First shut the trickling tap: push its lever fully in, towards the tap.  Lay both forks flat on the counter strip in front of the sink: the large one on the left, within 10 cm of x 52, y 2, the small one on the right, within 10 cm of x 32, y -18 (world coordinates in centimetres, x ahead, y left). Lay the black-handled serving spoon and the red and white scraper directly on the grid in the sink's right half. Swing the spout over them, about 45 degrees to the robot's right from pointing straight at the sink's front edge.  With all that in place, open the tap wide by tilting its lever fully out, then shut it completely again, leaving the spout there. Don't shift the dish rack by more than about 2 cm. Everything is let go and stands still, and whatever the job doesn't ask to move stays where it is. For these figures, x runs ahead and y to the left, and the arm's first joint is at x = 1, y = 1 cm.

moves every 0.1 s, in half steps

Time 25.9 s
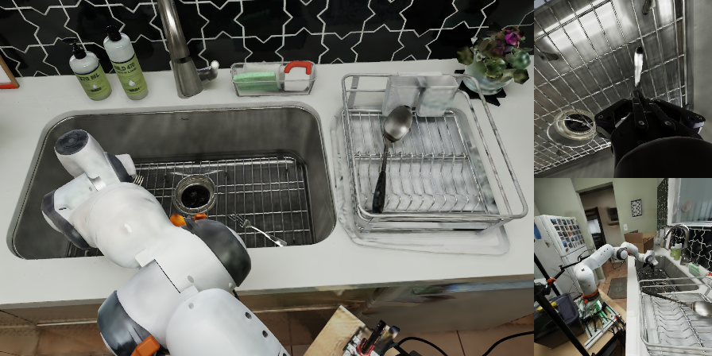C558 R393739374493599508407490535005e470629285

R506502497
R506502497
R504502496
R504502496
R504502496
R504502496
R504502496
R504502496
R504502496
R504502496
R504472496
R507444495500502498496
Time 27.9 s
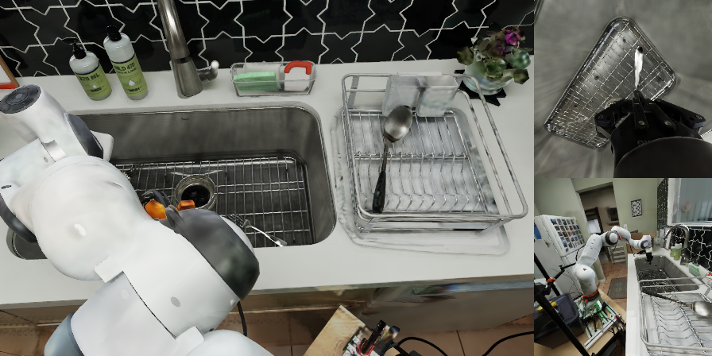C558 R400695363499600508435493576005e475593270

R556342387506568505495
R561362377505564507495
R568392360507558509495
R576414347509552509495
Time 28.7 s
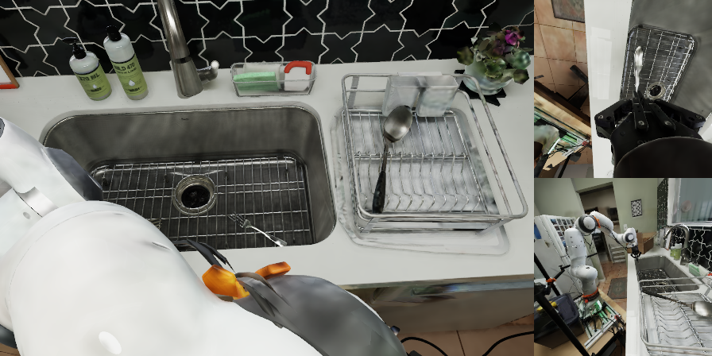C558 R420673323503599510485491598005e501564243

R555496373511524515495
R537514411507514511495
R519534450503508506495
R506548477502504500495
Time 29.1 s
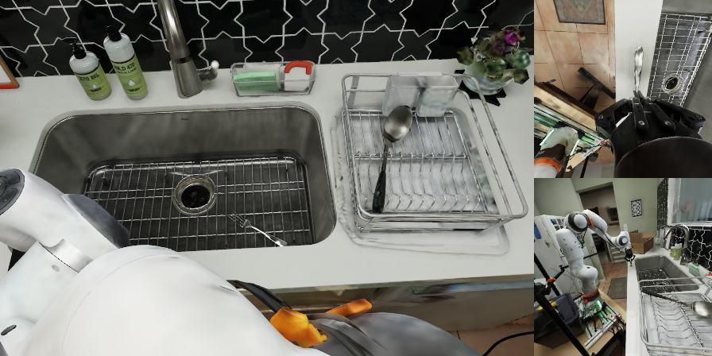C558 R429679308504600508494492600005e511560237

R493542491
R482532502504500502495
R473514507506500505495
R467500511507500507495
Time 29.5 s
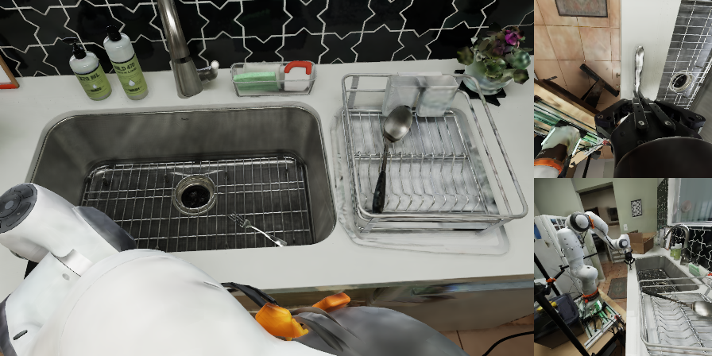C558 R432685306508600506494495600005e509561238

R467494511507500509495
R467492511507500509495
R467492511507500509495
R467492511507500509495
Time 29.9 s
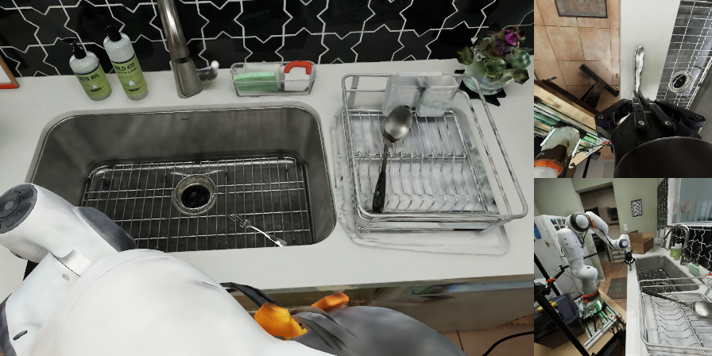C558 R431685306507600507494494600005e509561238

R469492511507500507522
R477494508506498505522
R485494507504498502521
R493494507502500500518
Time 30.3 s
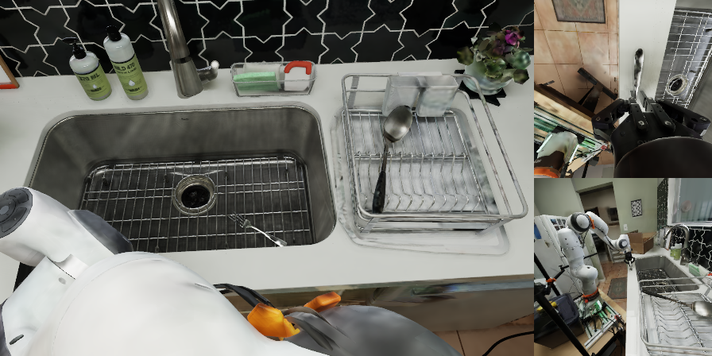C558 R428684306504600509494492599022e509561238

R499494506502500500509
R502496504
R504498502
R506500503
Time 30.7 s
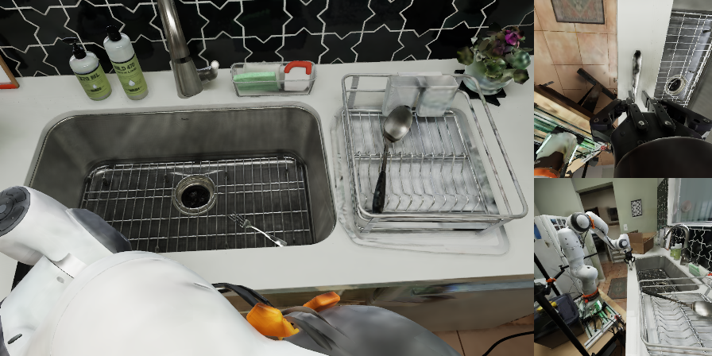C558 R427684307504599509494491599027e508561238

R504500500
R504500500
R504500500
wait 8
R504474498
R504450500
R517432510500504500500
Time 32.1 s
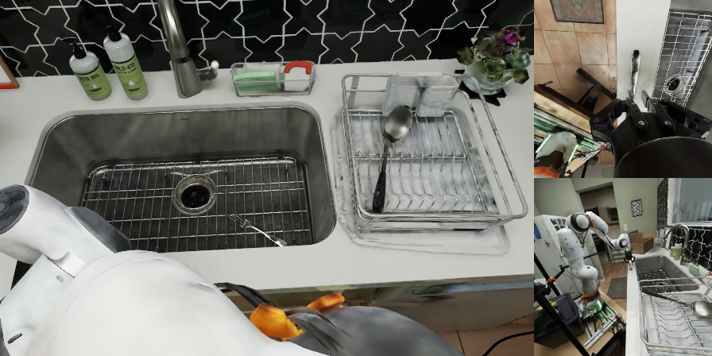C558 R428682308504599510494490599027e510561238

R532420519500510502500
R570434547500520504500
R600454568501530506500
R628474587501538508500
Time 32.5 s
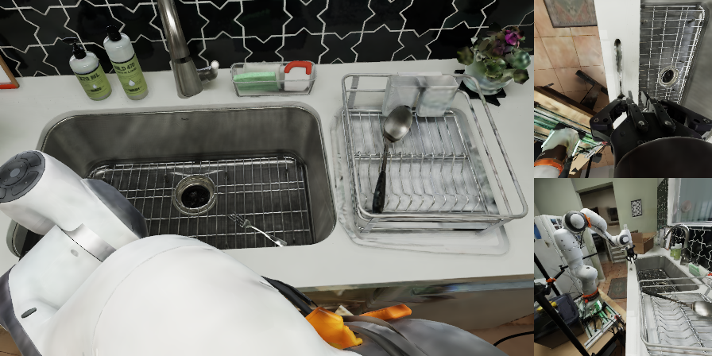C558 R434674314503599511502489599027e515560236

R644488591501542510500
R644498591501544512506
R636504590503542512506
R626520587505540513507
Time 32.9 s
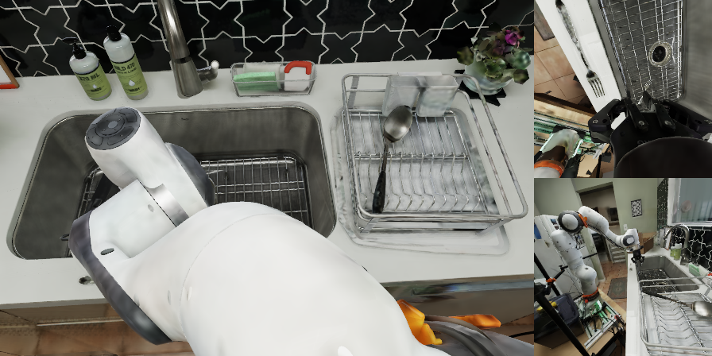C558 R459674332502599511527489596033e521559237

R616534586505538513500
R606560583505534513500
R598580584503532512500
R588606585503526510500
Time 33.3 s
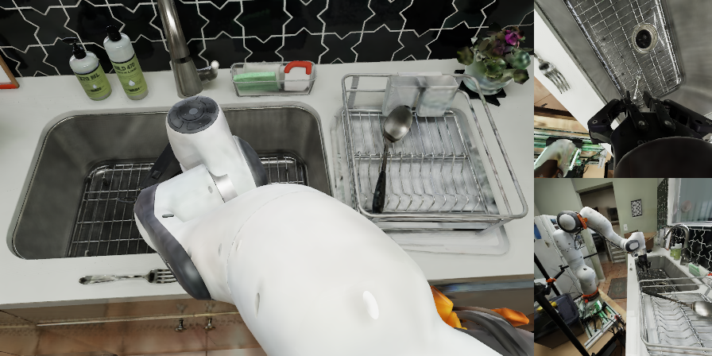C558 R478681344498599513545489588035e521560241

R581622591501524508500
R565636595502518504500
R552642602502514502500
R529642609502508500500
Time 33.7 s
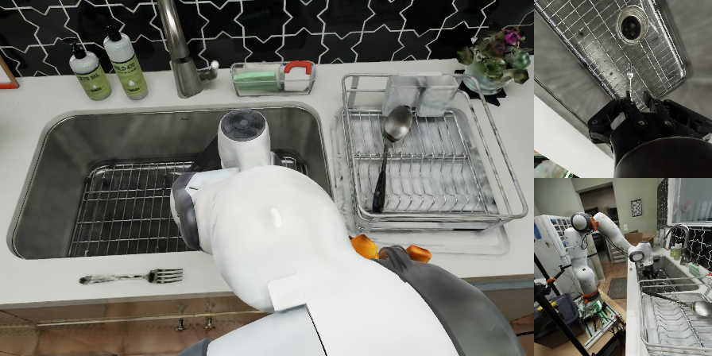C558 R489699355496599513556491583035e510565254

R511640614502506498500
R494620600
R485600585
R482562560
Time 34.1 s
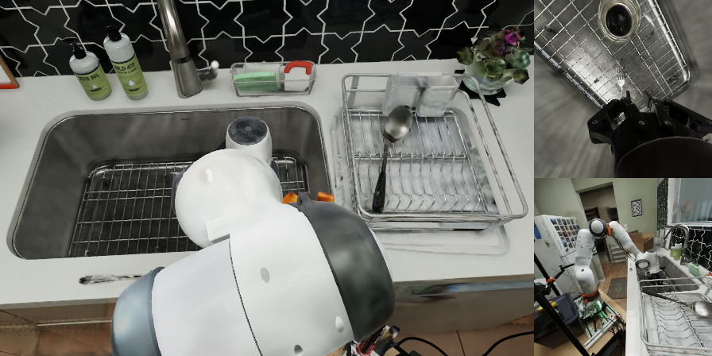C558 R490716366498599513558490581035e498576268

R484532541
R487510527504496504500
R488500519503496506500
R490500515501496506500
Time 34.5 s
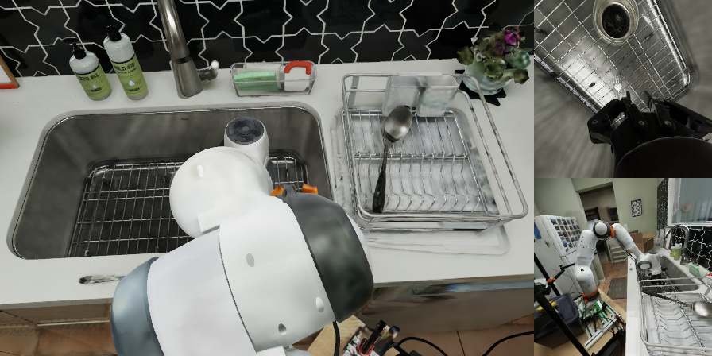C558 R490718369498599514558490581035e496579272

R491500511502496504500
R493502509
R495504506
R496504502
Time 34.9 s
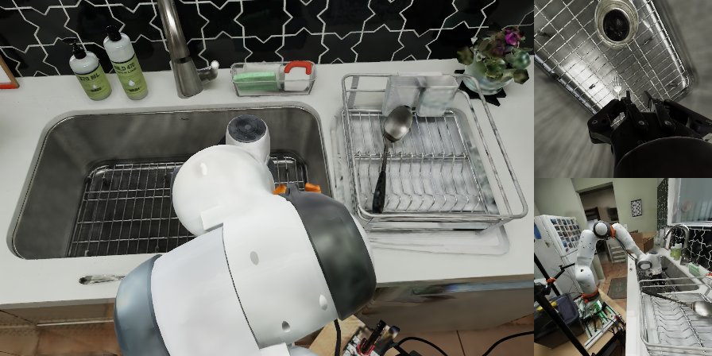C558 R489718370497599514557490582035e497579272

R500504502
hold
hold
hold
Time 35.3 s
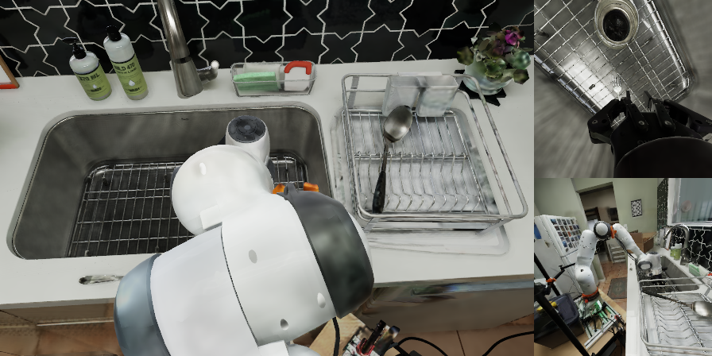C558 R489718371497599514557490582035e497580273

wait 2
R508524481492500499500
R514548463486498497500
R520576444480498496500
R521592430474498495500
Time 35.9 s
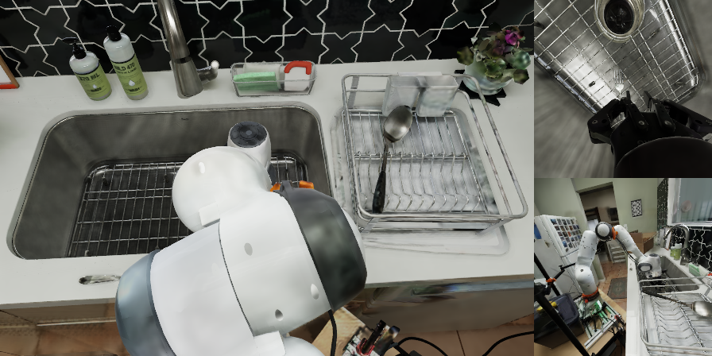C558 R490725367498600510556493582035e496582275

R519594428474498495500
R515588431476498496500
R510566445480498496500
R507548454484500498500
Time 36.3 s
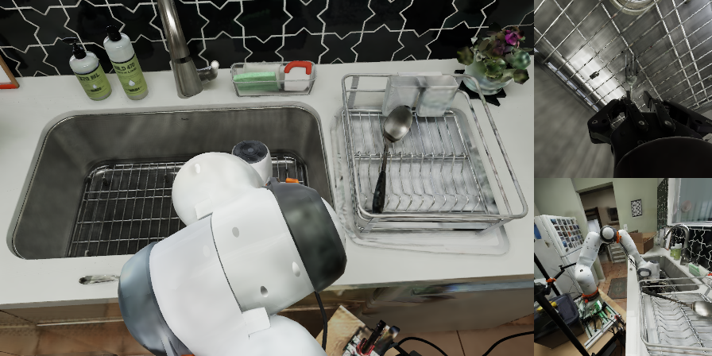C558 R493738358501600500555499583035e493587279

R503524470490500501500
R500508482492500501500
R499500488494500501500
R499500488494500501500
R499500488494500501500
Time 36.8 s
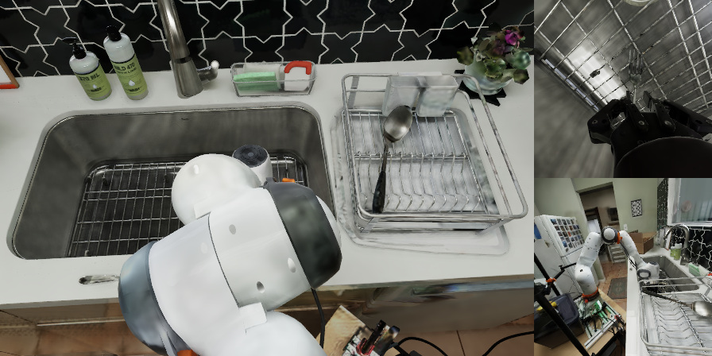C558 R493740357501600499555500583035e493589280

R499500488494500501500
R499500490494500501465
R499500490496500502465
R499500490496500500468
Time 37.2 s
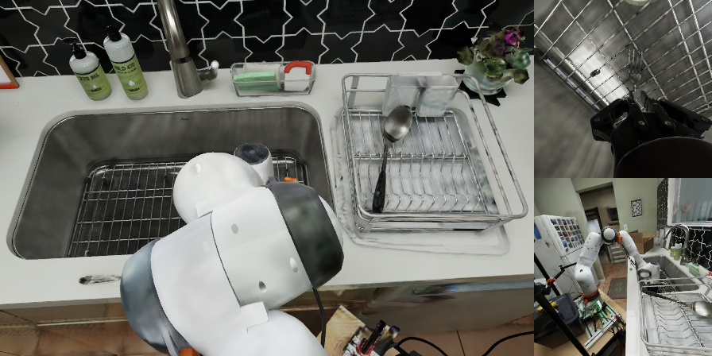C558 R493740356501600497556502583018e493589280

R497502490498500500478
R500502496500500500488
R504502500
R504502500
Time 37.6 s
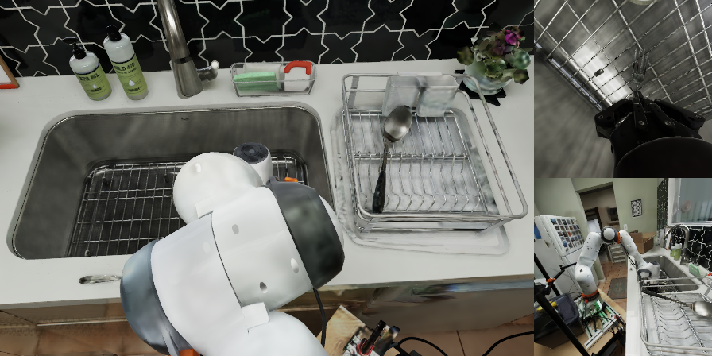C558 R493740355500600495555504583005e493588280

R504502500
R504502500
R504502500
R504502500
R504502500
R504502500
R504502500
R504502500
R504502500
R504502500
R504502500
R504502500
R504502500
R504502500
R504502500
R504502500
R504502500
R504502500
R504476500
R504448498502498498496
R505398490502492498496
R508352485502486498496
R505314468504476498496
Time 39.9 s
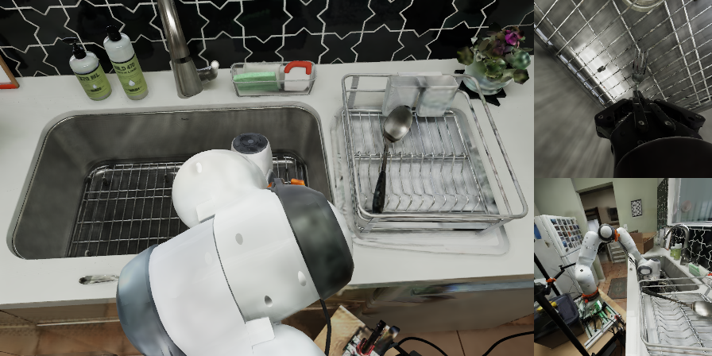C558 R493730356501600495551504586005e495583275

R505298452504470500496
R504294436504468502496
R505300428502466502496
R505304426502464502496
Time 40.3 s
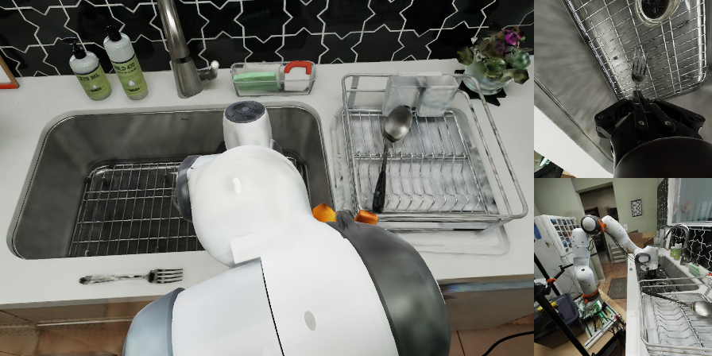C558 R494706352503600495537503593005e504569261

R505310428504464504496
R504330422508464505496
R505352412510464505496
R506394384516462506496
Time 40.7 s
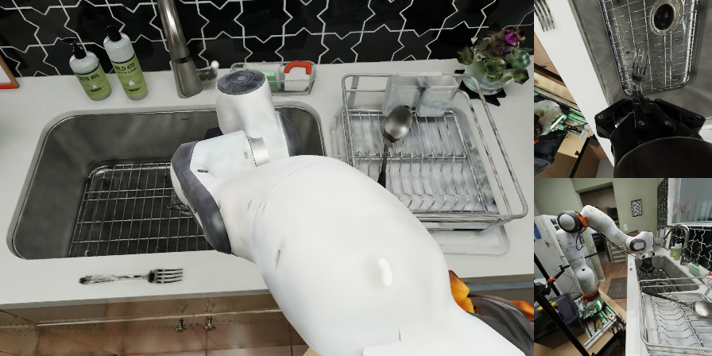C558 R496678342504600497517503599005e523560240

R506428360521462508496
R505466350523464508496
R505490348523468510496
R504518380515478510496
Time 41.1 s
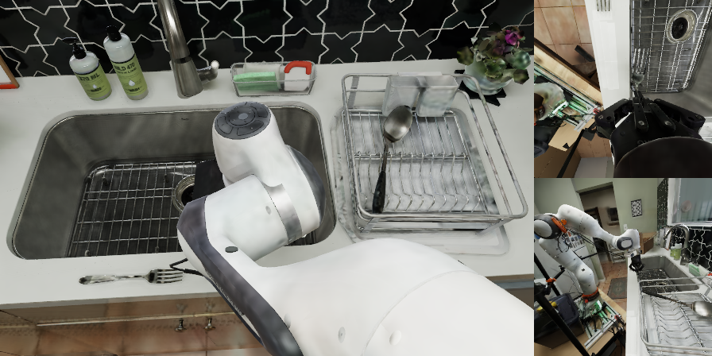C558 R498673323504600502498498600005e540560222

R501538412507488509496
R499554446500494504496
R501564468494498501496
R501558486494498499496
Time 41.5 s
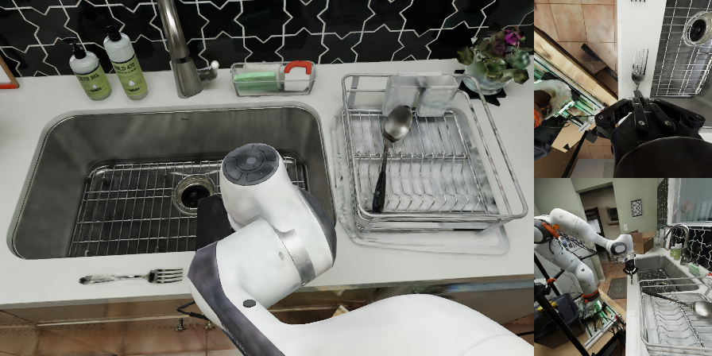C558 R499680311503600499494501600005e546562215

R500550496494500499496
R495532506
R491520511
R488510515503500506496
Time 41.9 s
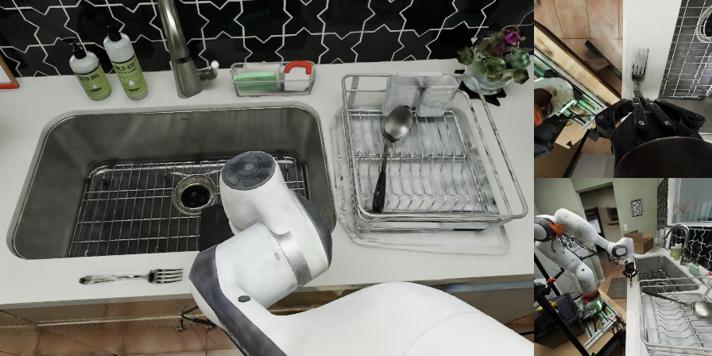C558 R500684309506600495494505600005e543561218

R486504517505500507496
R486502517505502507496
R486502515505502507496
R489502511504502504522
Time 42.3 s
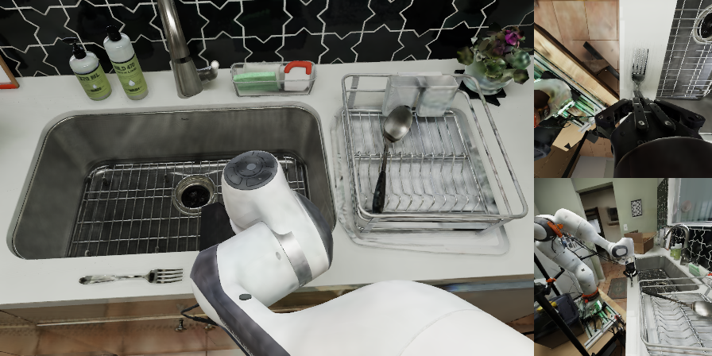C558 R500684310504600497494504600005e543561218

R489504505502500504522
R492502501500500502521
R496502500500500500511
hold
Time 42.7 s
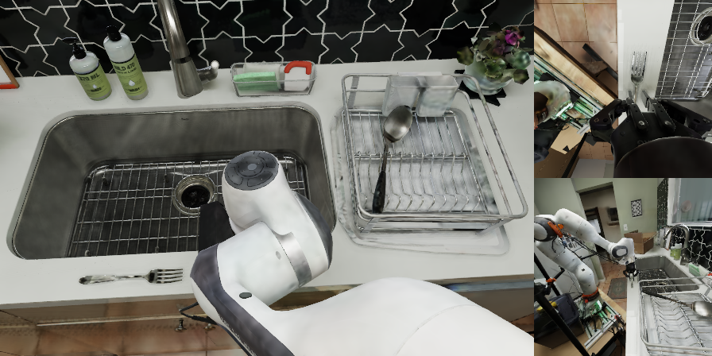C558 R498685311503600497494503600027e543561219

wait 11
R502472500
R502444502500498500500
R517398512500482500500
R532360521500468502500
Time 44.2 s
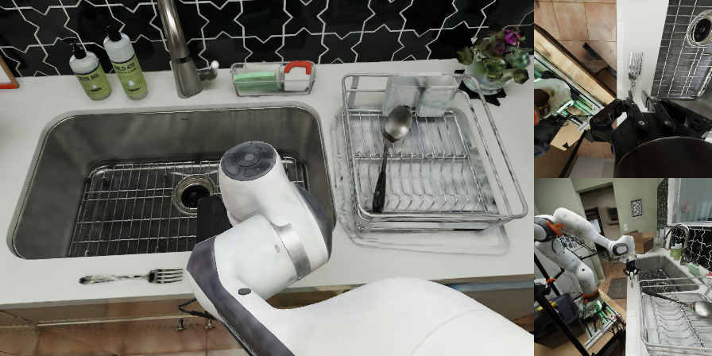C558 R498681312503600498493503600027e544561218

R558338538500442504500
R579332550500422504500
R600348560500412504506
R608364565500410502506
